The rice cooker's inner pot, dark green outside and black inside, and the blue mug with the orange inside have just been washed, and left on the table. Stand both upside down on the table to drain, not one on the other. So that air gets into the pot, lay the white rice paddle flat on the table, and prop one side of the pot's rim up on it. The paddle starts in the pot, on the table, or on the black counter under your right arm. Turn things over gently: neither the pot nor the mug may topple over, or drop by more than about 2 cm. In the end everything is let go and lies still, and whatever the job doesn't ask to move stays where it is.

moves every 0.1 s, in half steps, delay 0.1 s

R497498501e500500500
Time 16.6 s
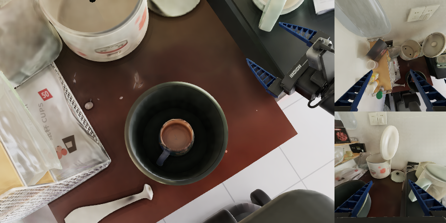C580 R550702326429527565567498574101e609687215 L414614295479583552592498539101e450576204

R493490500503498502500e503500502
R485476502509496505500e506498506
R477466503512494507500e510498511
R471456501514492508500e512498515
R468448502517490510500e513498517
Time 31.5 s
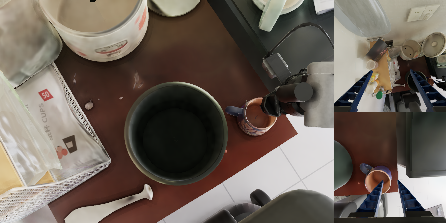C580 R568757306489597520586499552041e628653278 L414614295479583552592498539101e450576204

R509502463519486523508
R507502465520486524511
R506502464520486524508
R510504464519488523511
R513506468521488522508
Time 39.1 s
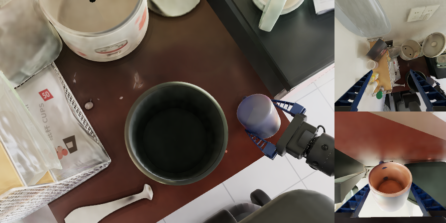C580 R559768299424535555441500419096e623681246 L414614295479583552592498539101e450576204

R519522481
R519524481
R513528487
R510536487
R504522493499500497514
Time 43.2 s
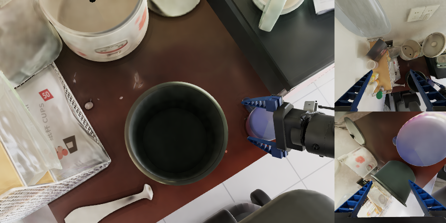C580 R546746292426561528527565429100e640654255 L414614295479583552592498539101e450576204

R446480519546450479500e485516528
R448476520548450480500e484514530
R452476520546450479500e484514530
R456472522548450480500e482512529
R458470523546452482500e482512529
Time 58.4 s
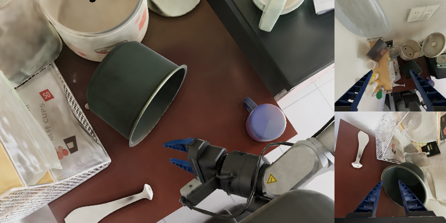C580 R499737271422558523470432567046e601669290 L414614295479583552592498539101e450576204

R463538454465500488500
R473520479483500494500
R470520480484500495500
R465538469474500489500
R465524476481500493500
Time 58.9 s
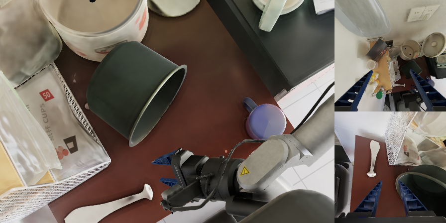C580 R493746261428569507464455582046e591672292 L414614295479583552592498539101e450576204

R466524479482502491500
R463538465474502484500
R467524477482500491500
R468524480485502493500e461508495
R471534475482504487500e453510492
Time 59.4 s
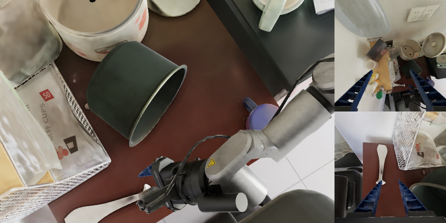C580 R485754253435576494462475589046e578673293 L414614295479583552592498539101e450576204

R466526475481502489500
R477512491491500495500
R483512494493500496500
R486516484490502494500
R484514488493502493500
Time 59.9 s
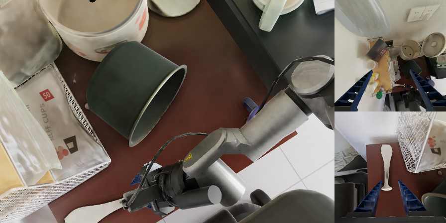C580 R480760248442580485462490592046e569674292 L414614295479583552592498539101e450576204

R487512490494500494500
R489510495495500497500
R491508495
R493506496497500498500
R493506493495500497500
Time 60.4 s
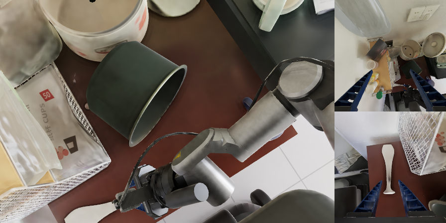C580 R477762246445581481463497593046e564674291 L414614295479583552592498539101e450576204

R492506498498500496500
R491506495498500496500
R495504497
hold
hold
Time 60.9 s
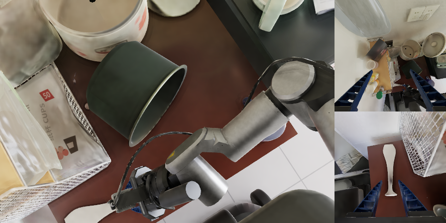C580 R476764245447582479463500593046e560674290 L414614295479583552592498539101e450576204

hold
R484524495
R468546487
R467556482
R469556481
R483536490
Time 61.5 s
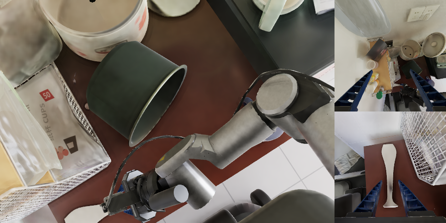C580 R470772243447582479463500593046e555677285 L414614295479583552592498539101e450576204

R485530491
R482532491
R482532487
R488524493
R496512495500498500460
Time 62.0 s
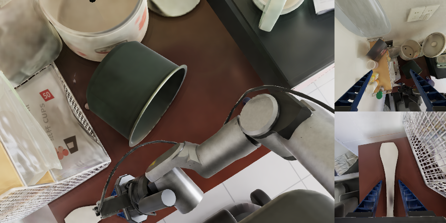C580 R465780240447582479463500593046e549681278 L414614295479583552592498539101e450576204

R501504498500498500460e506508494
R500500500500500500470e508508495
R502502501498504499473
R502502501498502499473
R502502501500500500473
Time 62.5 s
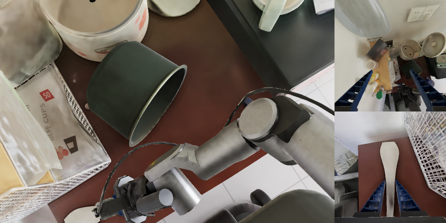C580 R464781240447582479462500593028e549682276 L414614295479583552592498539101e450576204

R499478502
R499456502
R496464500
R496486500
hold
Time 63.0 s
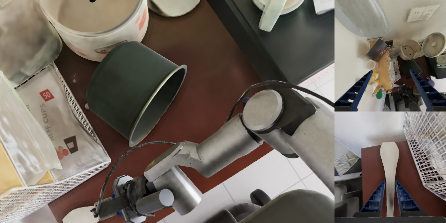C580 R465776240447582479462500593028e550680280 L414614295479583552592498539101e450576204

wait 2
R527500509498498499490
R556500520498496499490
R563504527500496500490
R563502520500494500490
R567502520
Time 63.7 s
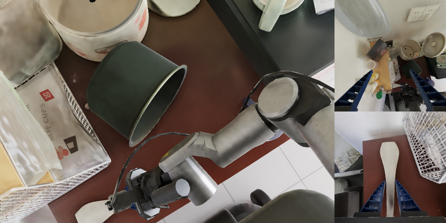C580 R474775244447582477460500592028e558678285 L414614295479583552592498539101e450576204

R562502521500496500490
R563504520498494499490
R567502520498494499490
R563502524500496500490e556490516
R562506521500496500490e555492510
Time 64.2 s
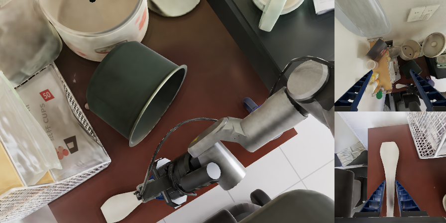C580 R490776250449582475455499589028e570675292 L414614295479583552592498539101e450576204

R565508521498498499490
R563510520498496499490
R548522513
R538534511
R522524506501500498520
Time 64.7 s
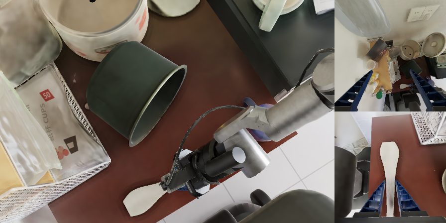C580 R503778255449582473453500588028e580672294 L414614295479583552592498539101e450576204

R511510502501502498520
R501500498500500500516
hold
hold
hold
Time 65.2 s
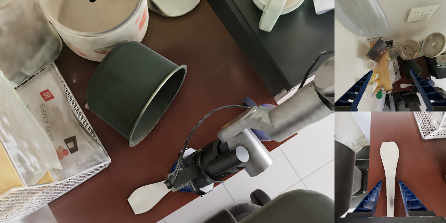C580 R506781256450582473453500588047e582673293 L414614295479583552592498539101e450576204

hold
R509456505
R516410512
R508394529515496502500e560448525
R502396539528492503500e555460513
R499406532531494503500
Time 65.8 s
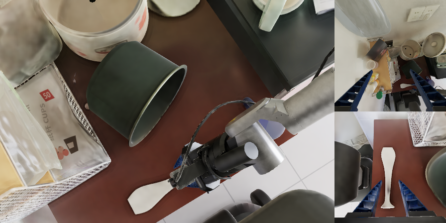C580 R508764260450584479450493586047e589664298 L414614295479583552592498539101e450576204

R497414536534492502500
R493416535534490502500
R492416540535488500500
R493416538534488498500
R493416542537488497500
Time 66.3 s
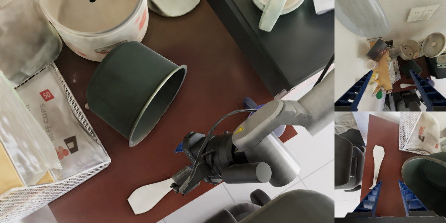C580 R509745269452587499444470577047e593656301 L414614295479583552592498539101e450576204

R485416552535488496500
R477418561534490495500
R469436566528492496500
R466456559520494498500
R470466561515496498500
